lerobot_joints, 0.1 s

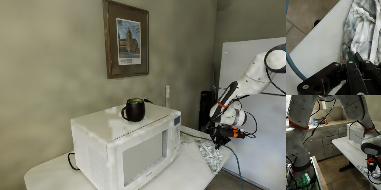R joints -21 30 -7 -126 35 163 -13, 501 -282 42, 17 3 -98, 73 67 15, 8. Camera 224 725 628, 67 -71 -23, -73 -68 -2
{"j1.pos": -20.6, "j2.pos": 30.1, "j3.pos": -7.4, "j4.pos": -125.6, "j5.pos": 34.8, "j6.pos": 162.5, "j7.pos": -12.8, "grip.pos": 10}

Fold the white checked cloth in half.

{"j1.pos": -16.6, "j2.pos": 30.8, "j3.pos": -11.0, "j4.pos": -125.6, "j5.pos": 32.2, "j6.pos": 163.2, "j7.pos": -8.0, "grip.pos": 0}
